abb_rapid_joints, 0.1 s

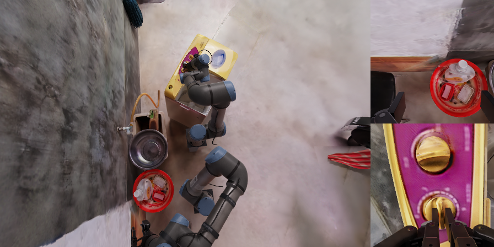R joints -174 -107 -118 -24 114 48, 39 -826 897, 44 -28 -85, -66 53 -52, 10. L joints -45 -53 -111 -84 70 41, 375 308 1202, 48 -1 -88, 0 -100 1, 88. Camera 116 -1 2259, -2 -25 -97, -100 10 0
T_ROB_R: MoveAbsJ [-174.1,-106.6,-118.5,-23.7,114.4,47.7], vmax, fine, tool0;
T_ROB_R: g_MoveTo 10.4;
T_ROB_L: MoveAbsJ [-45.1,-53.4,-111.5,-84.2,69.6,40.5], vmax, fine, tool0;
T_ROB_L: g_MoveTo 87.6;

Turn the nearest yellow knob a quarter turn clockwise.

T_ROB_R: MoveAbsJ [-174.1,-106.6,-118.4,-23.8,114.4,47.8], vmax, fine, tool0;
T_ROB_R: g_MoveTo 28.0;
